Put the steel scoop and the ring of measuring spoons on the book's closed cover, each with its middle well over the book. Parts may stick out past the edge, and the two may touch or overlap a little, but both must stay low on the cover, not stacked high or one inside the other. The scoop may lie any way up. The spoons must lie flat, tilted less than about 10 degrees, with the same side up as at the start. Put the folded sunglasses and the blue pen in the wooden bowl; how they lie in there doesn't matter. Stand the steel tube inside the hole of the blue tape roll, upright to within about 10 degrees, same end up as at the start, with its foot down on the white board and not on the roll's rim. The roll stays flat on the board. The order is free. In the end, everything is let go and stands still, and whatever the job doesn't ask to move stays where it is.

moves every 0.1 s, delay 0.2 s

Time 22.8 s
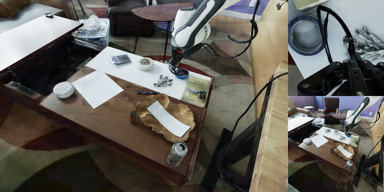C550 R552651435500600500427500431005e600501372

R500503500
R500503500
R500503500
R500502500
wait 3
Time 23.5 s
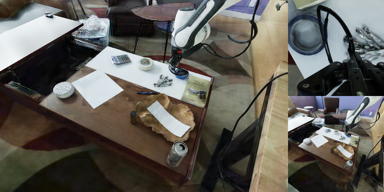C550 R552652435500600500427500431005e600502372

hold
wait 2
R498491489
R495482480
R489479458
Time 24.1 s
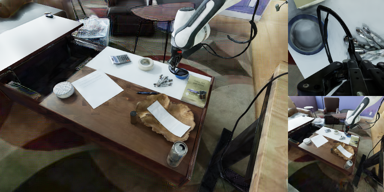C550 R551652436500600500428500431005e600502372

R486477438
R483479420
R483482410
R487484407
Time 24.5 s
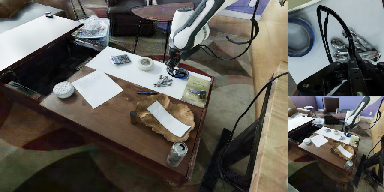C550 R546650426499600499428499430005e596498370

R490485409
R492484412
R492484414502502499495
R492483416502502500495
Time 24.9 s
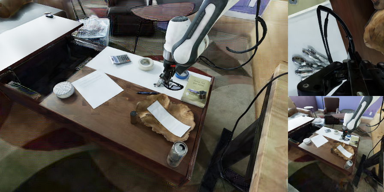C550 R537650398500600498429498429005e586490361

R491483418502503500495
R492490423503503500495
R492496428503503500495
R498513453503503500495
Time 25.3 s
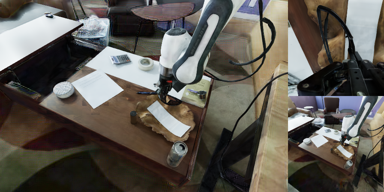C550 R530649370500600497430498429005e577486348

R502527475503503501495
R506531497503503501495
R507532509503503502495
R504525512503503502495
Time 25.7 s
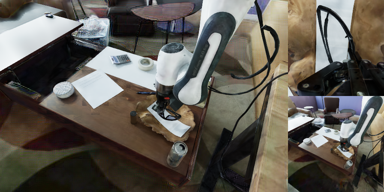C550 R527653352502600497430499429005e570488337

R500519510503503502495
R498510508502503502495
R497504507502502502495
R498501507502502502525
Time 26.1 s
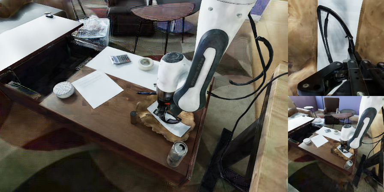C550 R529661353502600498429500429005e569495338

R500499506502502502525
R501499505502502502523
R502499505502502502515
R503499504502502501506
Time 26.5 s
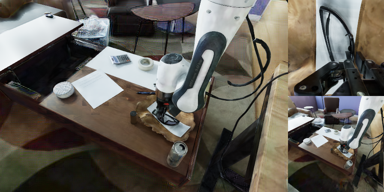C550 R528662353501600498429500430020e569496338

R503499503
R503499500
R502498499
R502498498
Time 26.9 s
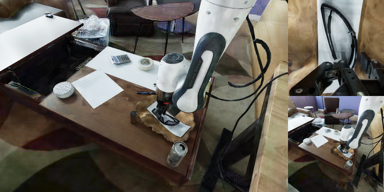C550 R528662355500600500428500431030e569496337

R501498499
R501498500
R500498501
R500498501
